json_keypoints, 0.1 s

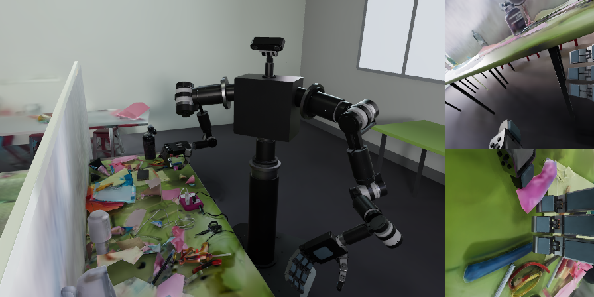R -52 -605 37, -4 -11 -99, -28 95 -9, 24, tips -108 -67 130, -100 -100 124, -73 -114 125, -50 -133 119. L 472 433 -14, 88 34 -33, 32 -94 -9, 114, tips -111 41 144, -161 175 130, -135 196 130, -109 215 122. Base. Camera 1521 569 878, -83 -44 -34, -47 88 0
{"right": {"points": [-46.2, -591.5, 155.9, -45.4, -625.8, 38.9, -57.8, -583.8, 34.7], "thumb": [-108.4, -66.6, 130.0], "index": [-99.8, -99.7, 124.2], "middle": [-72.8, -114.4, 125.5], "ring": [-50.2, -132.8, 118.5]}, "left": {"points": [366.6, 392.8, 25.2, 494.2, 370.1, -20.4, 450.7, 496.2, -8.0], "thumb": [-111.2, 41.4, 144.0], "index": [-161.2, 174.6, 129.7], "middle": [-135.3, 196.0, 129.8], "ring": [-109.2, 215.4, 121.5]}, "base": [0.0, 0.0, 0.000]}

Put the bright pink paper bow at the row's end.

{"right": {"points": [-47.7, -590.0, 136.3, -45.2, -626.4, 19.3, -59.6, -579.0, 14.8], "thumb": [-108.5, -66.5, 130.0], "index": [-102.5, -103.4, 126.8], "middle": [-76.6, -119.7, 128.3], "ring": [-53.6, -138.0, 121.1]}, "left": {"points": [366.6, 392.8, 25.4, 494.3, 370.0, -20.3, 450.8, 496.2, -8.0], "thumb": [-111.4, 41.5, 143.9], "index": [-160.6, 173.9, 130.0], "middle": [-135.4, 196.2, 129.8], "ring": [-108.7, 214.8, 121.8]}, "base": [0.0, 0.0, -0.003]}
